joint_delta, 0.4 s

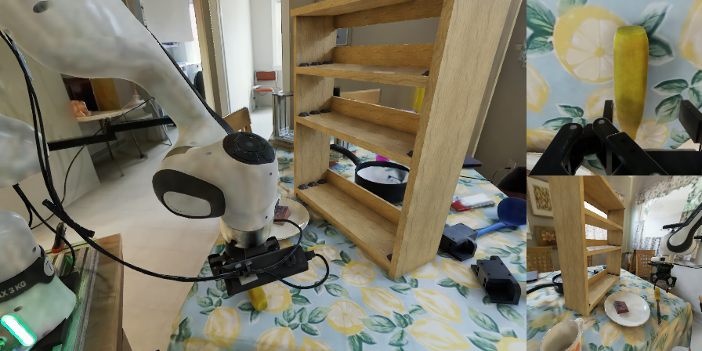R joints -67 17 44 -146 9 152 -118, 410 -111 46, 1 29 -96, -100 4 0, 61. Camera 297 -529 490, 34 83 -43, 91 -40 -5

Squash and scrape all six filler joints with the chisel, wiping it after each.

R383652519633569305350499
